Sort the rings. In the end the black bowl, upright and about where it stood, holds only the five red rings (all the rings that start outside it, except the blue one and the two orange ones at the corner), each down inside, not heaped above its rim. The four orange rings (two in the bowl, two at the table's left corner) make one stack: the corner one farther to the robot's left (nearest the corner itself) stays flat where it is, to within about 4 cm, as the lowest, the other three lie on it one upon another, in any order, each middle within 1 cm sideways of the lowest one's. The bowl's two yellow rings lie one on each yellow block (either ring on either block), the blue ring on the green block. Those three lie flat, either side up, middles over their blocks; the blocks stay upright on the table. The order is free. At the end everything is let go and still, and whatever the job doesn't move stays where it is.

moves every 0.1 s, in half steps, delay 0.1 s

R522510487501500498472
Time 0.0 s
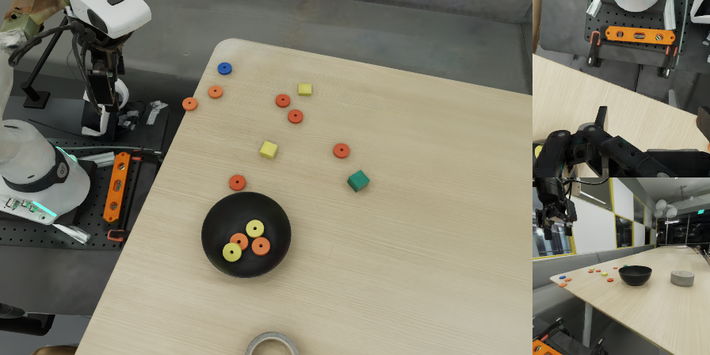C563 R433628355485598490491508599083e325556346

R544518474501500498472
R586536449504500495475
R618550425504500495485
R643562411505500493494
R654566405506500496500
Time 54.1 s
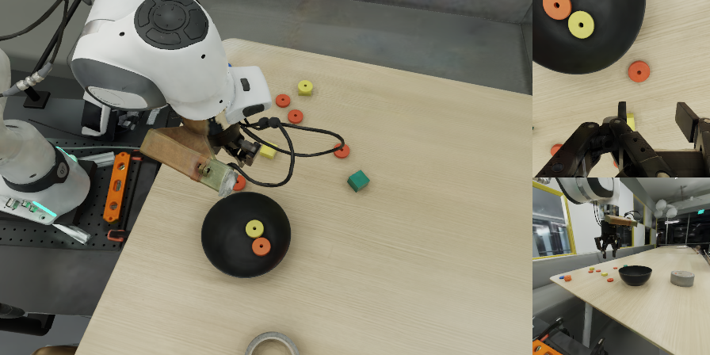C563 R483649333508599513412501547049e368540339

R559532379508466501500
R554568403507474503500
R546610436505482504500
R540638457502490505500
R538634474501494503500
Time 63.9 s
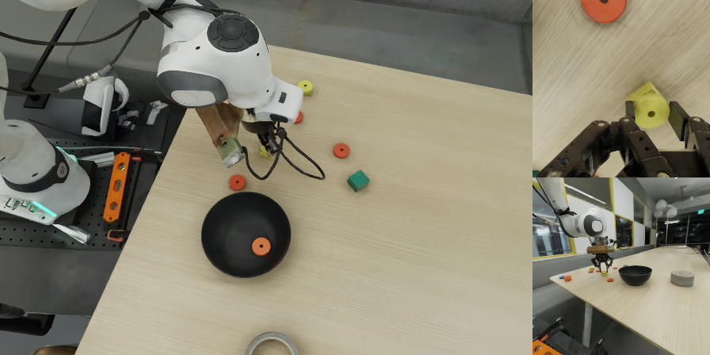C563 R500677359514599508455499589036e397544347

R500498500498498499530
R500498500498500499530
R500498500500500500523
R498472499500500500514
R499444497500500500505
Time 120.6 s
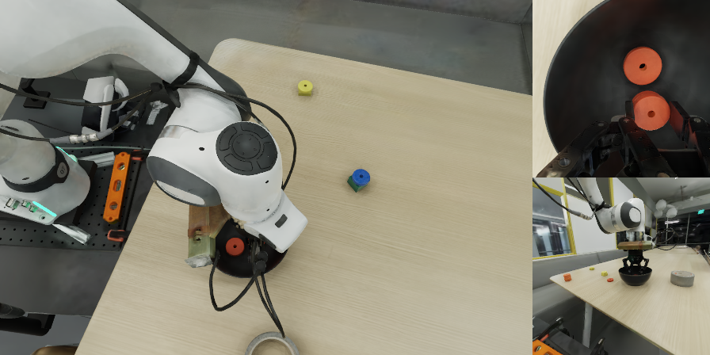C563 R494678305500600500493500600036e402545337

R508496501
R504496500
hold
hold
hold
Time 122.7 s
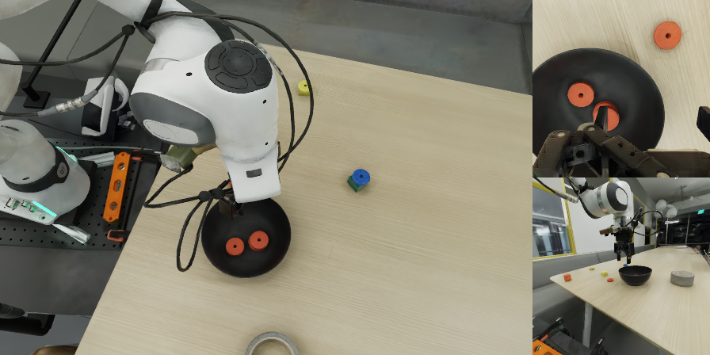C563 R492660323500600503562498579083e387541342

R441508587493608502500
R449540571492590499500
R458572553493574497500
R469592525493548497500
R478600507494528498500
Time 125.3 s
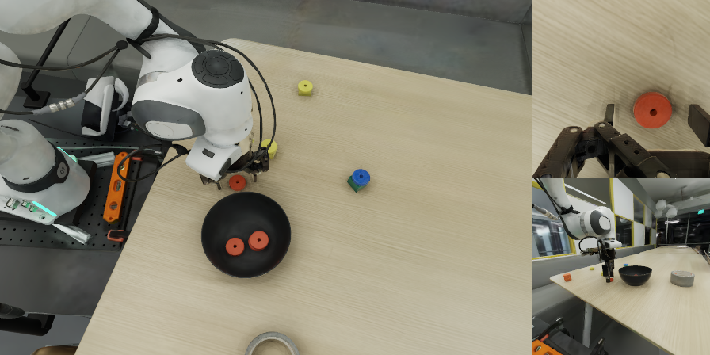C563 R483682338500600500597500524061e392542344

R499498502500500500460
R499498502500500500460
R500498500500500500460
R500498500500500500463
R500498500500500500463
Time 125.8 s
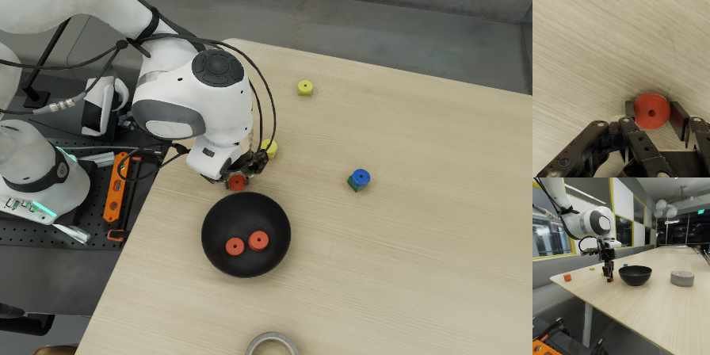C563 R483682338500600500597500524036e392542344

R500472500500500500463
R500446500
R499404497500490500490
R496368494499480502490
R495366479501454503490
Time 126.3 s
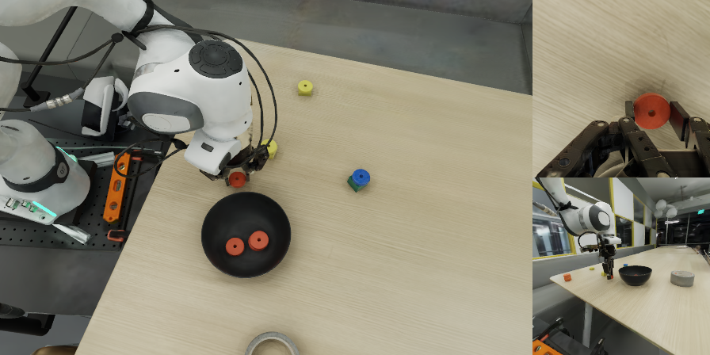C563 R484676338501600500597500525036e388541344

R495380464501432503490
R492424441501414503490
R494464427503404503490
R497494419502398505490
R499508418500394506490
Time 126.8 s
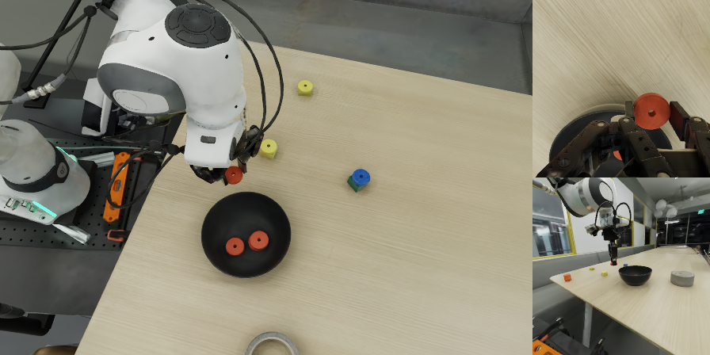C563 R483659329502600500577498564036e375540344

R503512420500392506490
R508516422500392506490
R513520417500392506490
R515522410500392504490
R516540414499402504490
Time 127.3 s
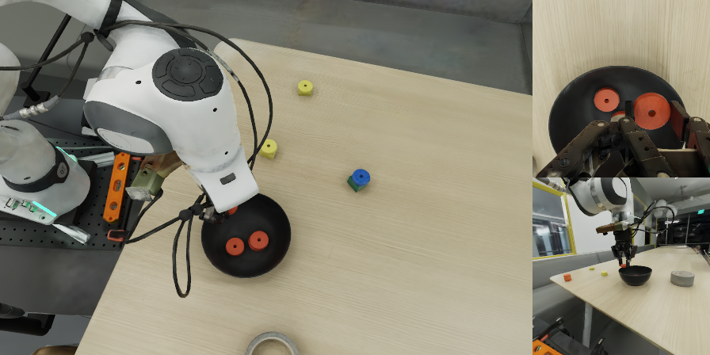C563 R481660312501600500516500599036e378540341

R518558419499412504490
R521574444499440502490
R522582466499464502490
R524574483501482503490
R522562493502490501490
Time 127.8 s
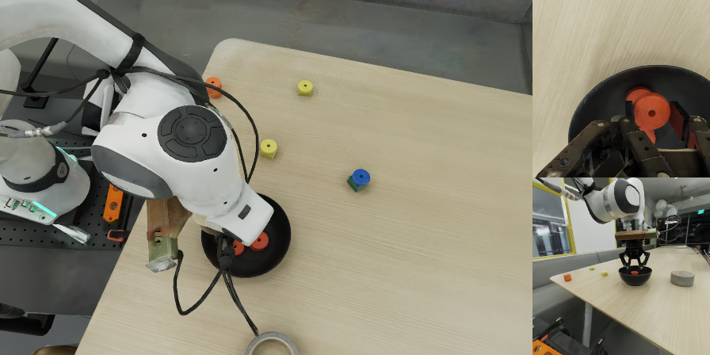C563 R481671302499600499481501598036e386541338

R520546497504494500490
R520534499504494500490
R520522499505496498490
R520514499
R520510499
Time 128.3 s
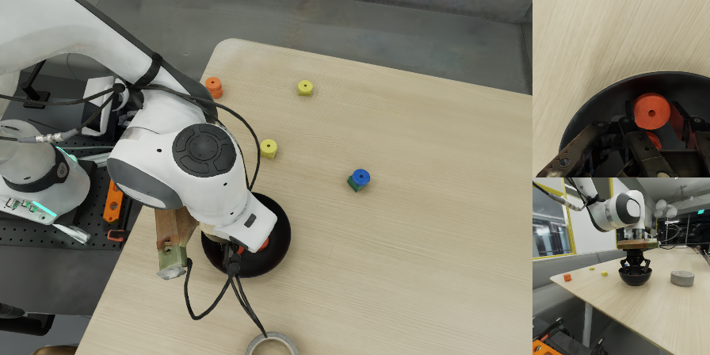C563 R481677302499600499480501598036e392542337

R518508498
R518508498
R516508498
R512506496
R508504497
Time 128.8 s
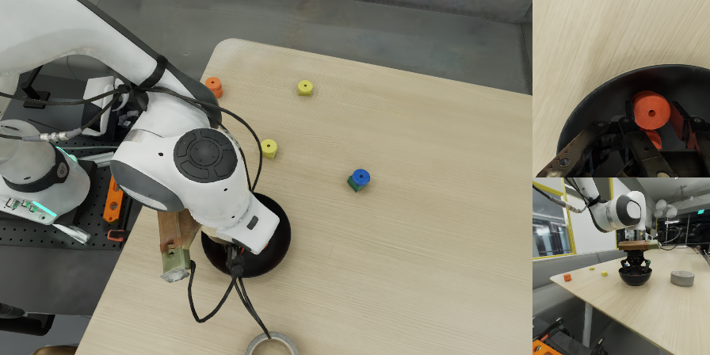C563 R483677302500600500479500598036e393543337

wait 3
R496496500
R496496500
R496498500
R496496500
R497496503
R497498503
R497498503
R497498503
R497498503
R497498503
R497498503
R497498503
R495498502
R495500502
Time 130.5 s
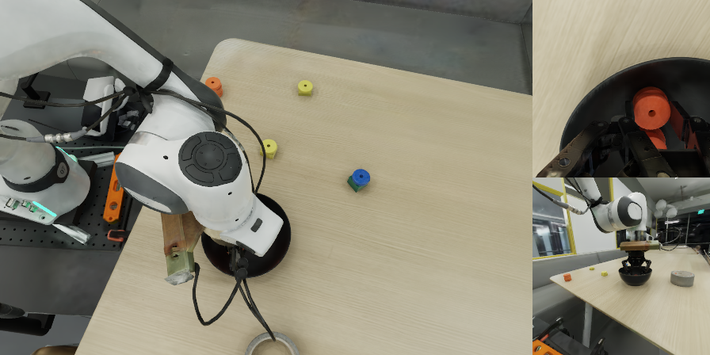C563 R484678302500600501478499598036e394543337

R496500500
hold
hold
hold
hold
R500500500497500501515
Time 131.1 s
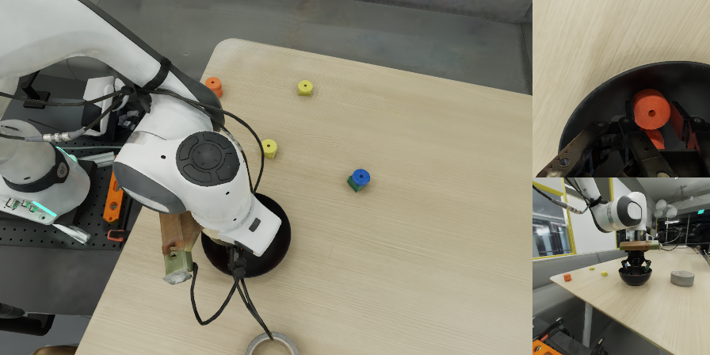C563 R483678302500600501478499598036e394543337

R500500500497500501515
R500500500497500501515
R501500498497500501509
R499472497
R499444497
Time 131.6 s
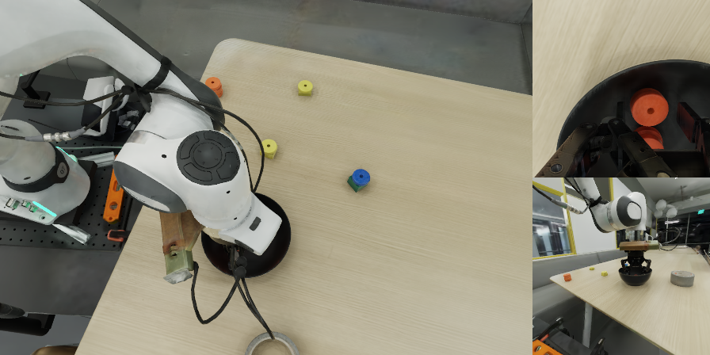C563 R483677302500600500478500598051e392543337

R497402492
R495368485
R485376456
R475400431
R457450389501502503532
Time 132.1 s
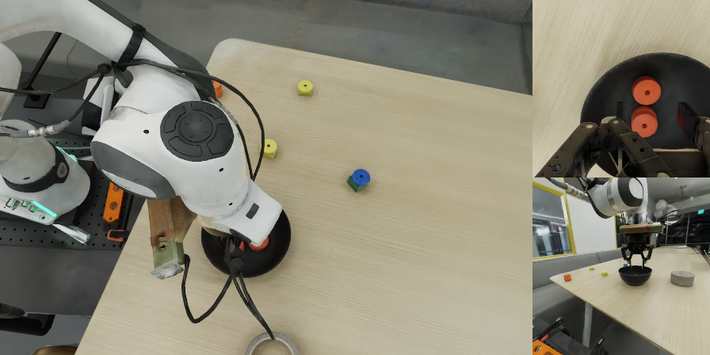C563 R483661299501600500478500598051e384541338

R447492358501500503532
R441524334500498504529
R442540326500496504520
R452548323500496504511
R461554322
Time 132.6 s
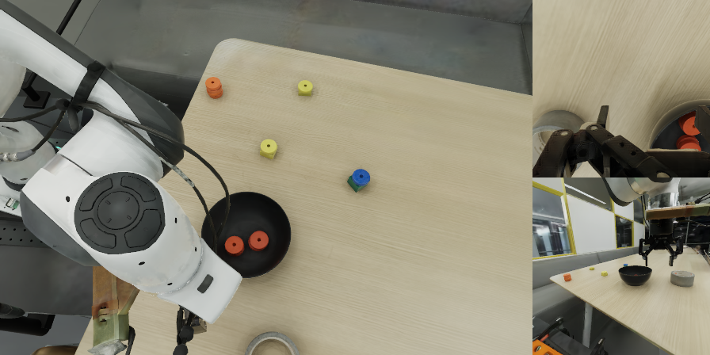C563 R468659271501600500480500598083e382541334

R468556321
R469558317
R473564325
R475568330
R487576366
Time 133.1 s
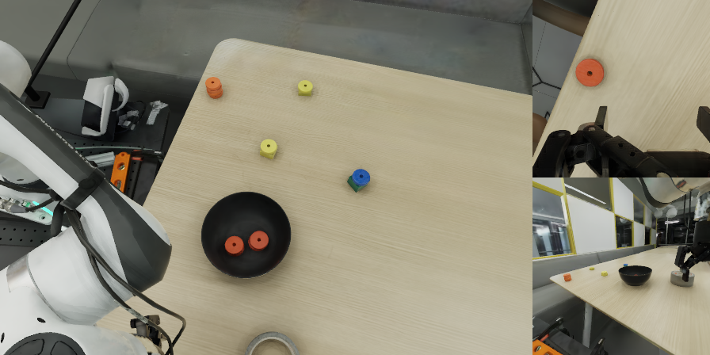C563 R458666245500600501480499598083e392544327

R499582397
R512576434
R521568457
R524552471
R524540477
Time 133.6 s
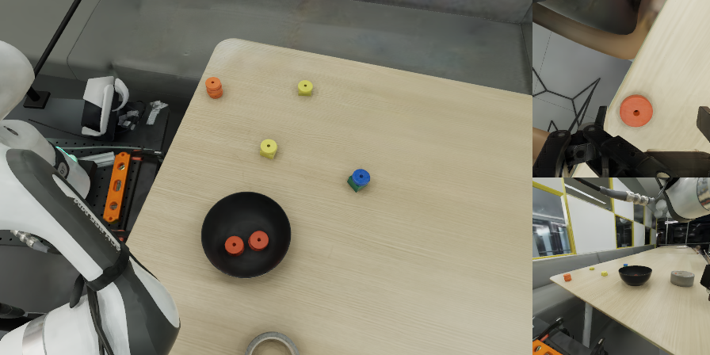C563 R454679231498600501479499598083e404551319

R519526477
R517516479
R517512479
R518510481
R518510481
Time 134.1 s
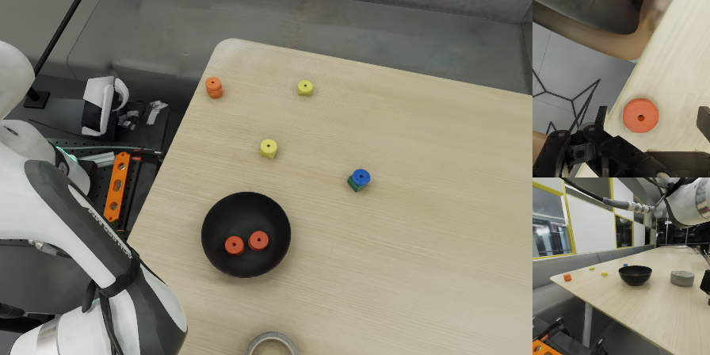C563 R454681231498600501479499598083e407552318

R517510483
R515510484
R509510488
R505506491
R501502496
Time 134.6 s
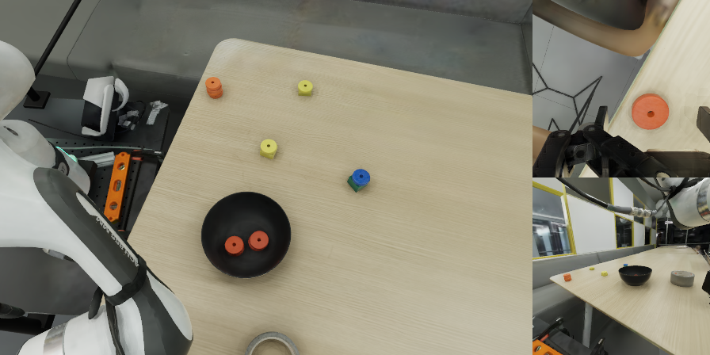C563 R457682229500600501478499598083e408554317

hold
R499496502
R499496504
R499496504
R499496504
R499496504
R499496504
R499496504
R499496504
R499496504
R499496504
R499496504
R498498506
R498500506
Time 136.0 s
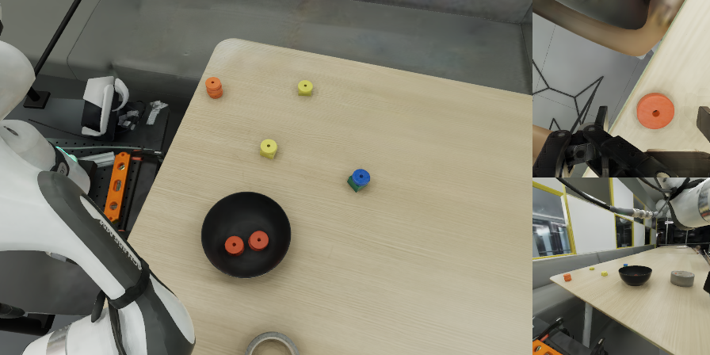C563 R457682228500600500478500598083e409554317

R496502505
R496502505
R496502505
R499500504
hold
hold
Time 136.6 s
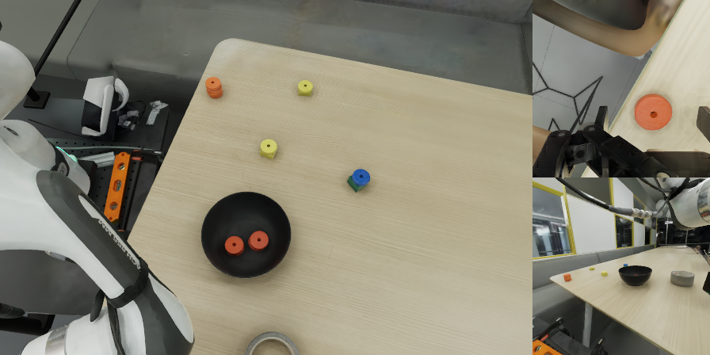C563 R457682229500600500478499598083e409554317

hold
R500500500500500500460
R500502500500500500460
R500502500500500500460
R500502500500500500460
R500500500500500500460
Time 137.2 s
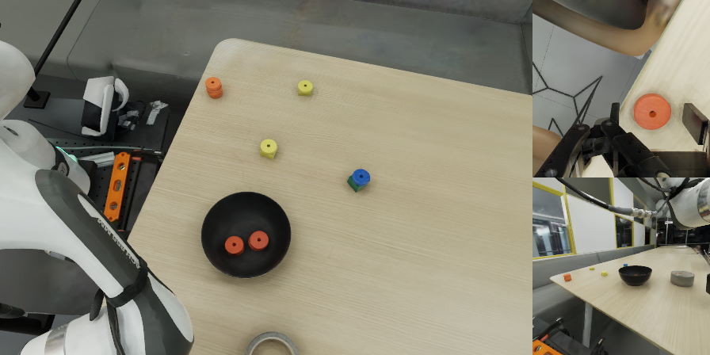C563 R457682229500600501478499598052e408554317

R500500500500500500460
R501500498500500500460
R500500500500500500463
R500500500500500500463
R501476503500500500463
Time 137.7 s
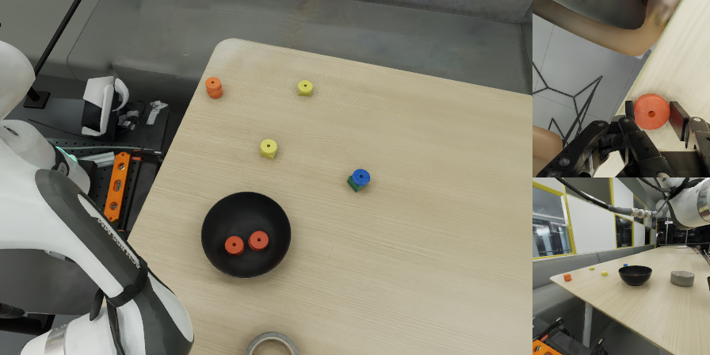C563 R457682229500600501478499598036e408553317

R502452505
R516432532
R528420560
R547424601
R558434634
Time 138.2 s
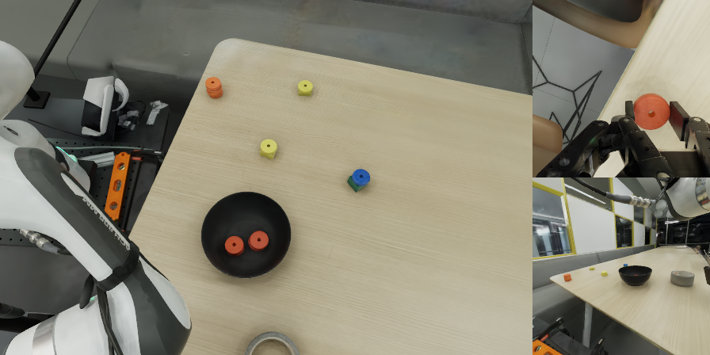C563 R461673234502600501477499597036e403550321

R563446655
R563452661
R559456660
R557456654496504505490
R554458649496504505490
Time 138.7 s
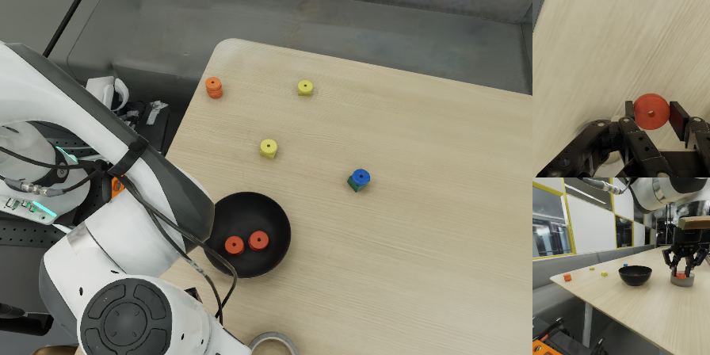C563 R477663264502600502477499597036e394544331

R555458647496504505490
R556462646497504503490
R559464642497504503490
R554482628496504505490
R547500612496504505490
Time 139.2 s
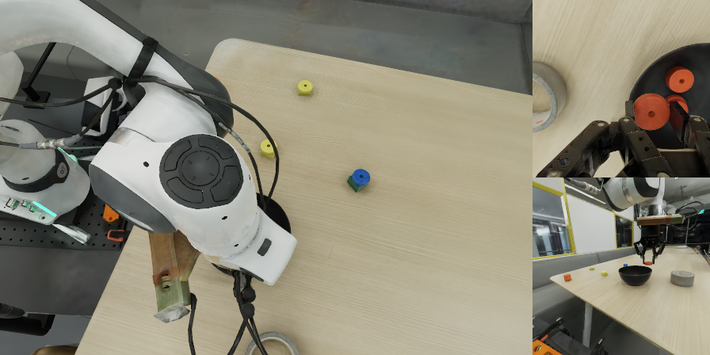C563 R489657291502600502476499597036e389542336

R533540577495504507490
R522572549495504507490
R514590518496506505490
R513598501495506502490
R513586494497506503490
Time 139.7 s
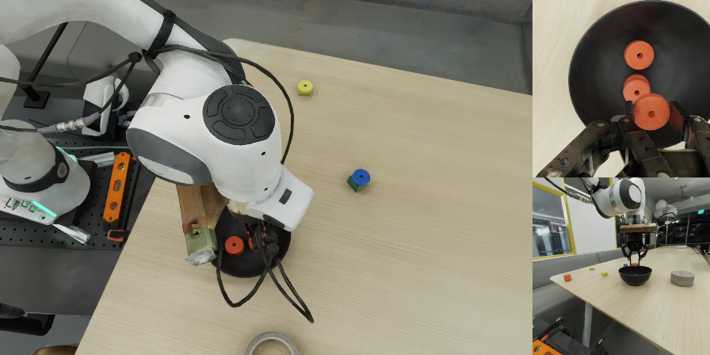C563 R494664306500600501476499597036e393543338

R513570494497506501490
R515552495
R516540498
R513528499
R513520499
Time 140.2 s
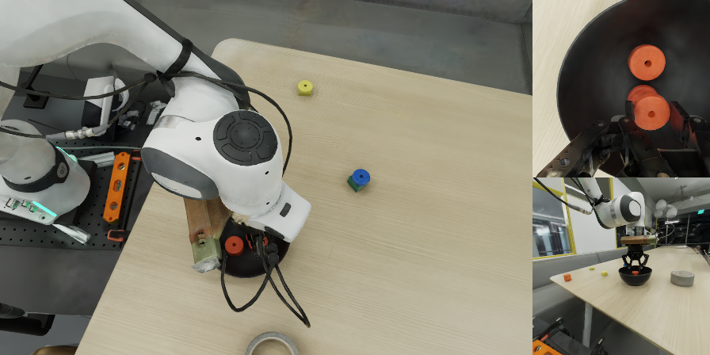C563 R494673305500600500477499597036e398544338

R513514499
R513514499
R513514501
R513514501
R511512500
R509510499
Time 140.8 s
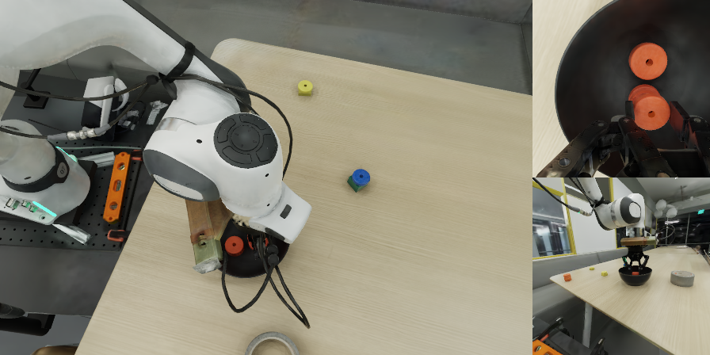C563 R494674305500600500477500597036e399545338

R507504498
R506500496
R506496496
R504496495
R501496496
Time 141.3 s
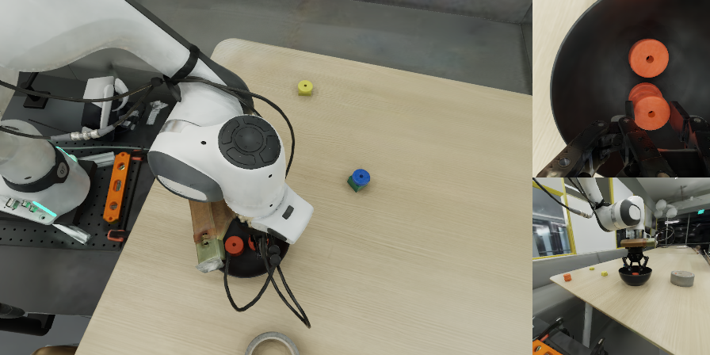C563 R495675305500600500479500598036e401545338

hold
hold
R497500503
R497500503
R497500501
R496500500
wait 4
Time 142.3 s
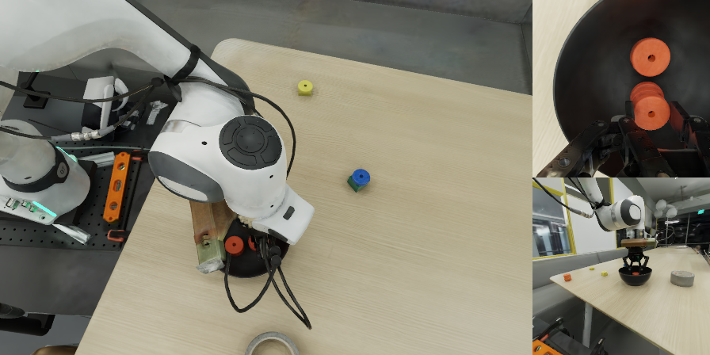C563 R495675305500600500479500598036e401545338

hold
hold
R500498500500500500515
R500500500500500500515
R500498500500500500515
R500500500500500500510
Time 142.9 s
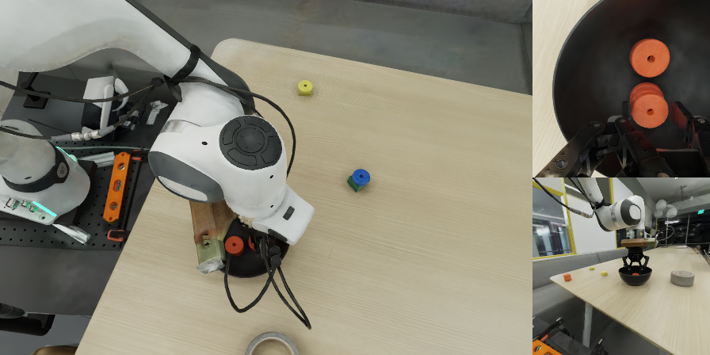C563 R495675305500600500479500598046e401545338

R500478500500500500533
R500458500500500500532
R500418500500500500532
R498382499498500499524
R494368500498500499516
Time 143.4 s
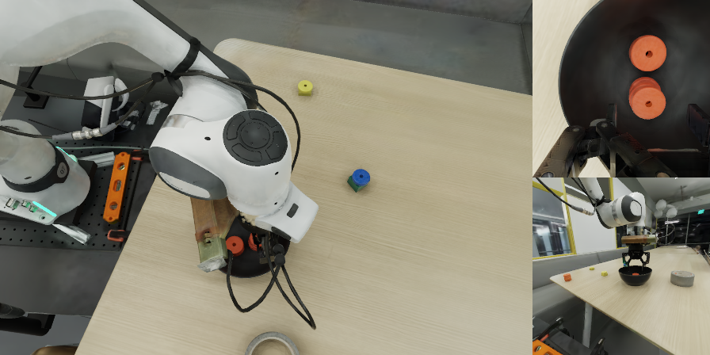C563 R496670305499600501479499598072e399544338

R490366498496500499507
R486392497
R487418495
R488456493493500502500
R490480492493500502500
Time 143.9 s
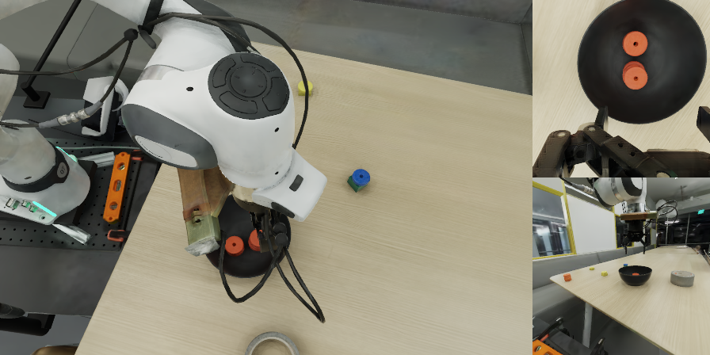C563 R496648306501600503479497598083e388542339

R492496493493500502500
R494500493493500502500
R494500493493500502500
R494500493493500502500
R495500496
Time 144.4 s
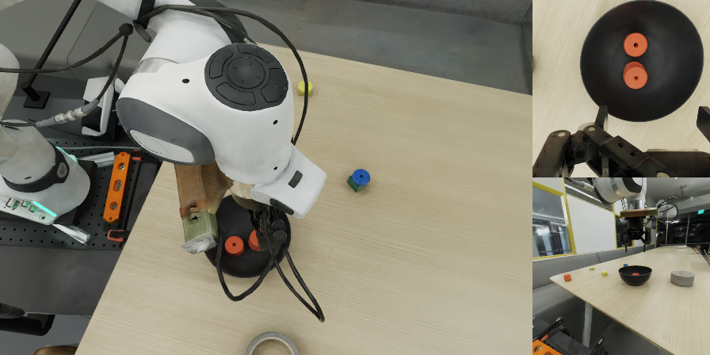C563 R496647305500600502479498598083e387541339

R496500499
hold
hold
hold
hold
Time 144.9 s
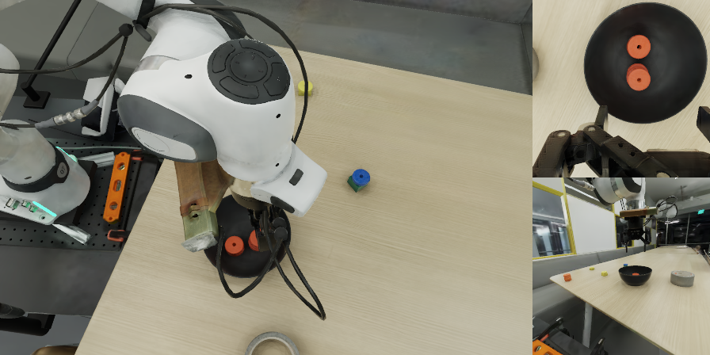C563 R496647305500600500479500598083e387541339

hold
hold
hold
hold
hold
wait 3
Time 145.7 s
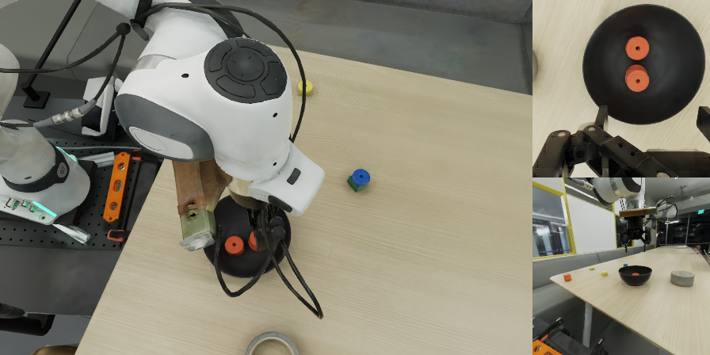C563 R495647305500600500479500598083e387541339

hold
hold
hold
hold
hold
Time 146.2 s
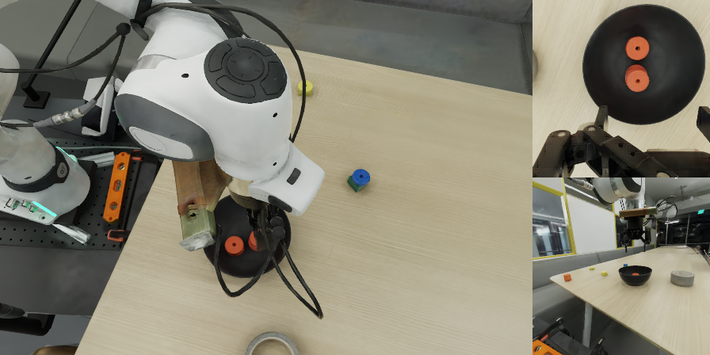C563 R495647305500600500479500598083e387541339

hold
hold
hold
hold
hold
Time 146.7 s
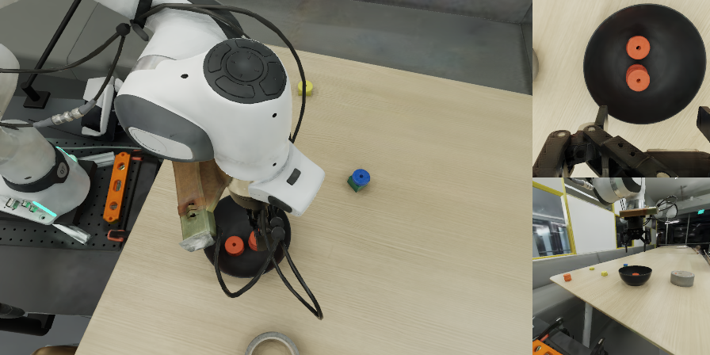C563 R495647305500600500479500598083e387541339

done
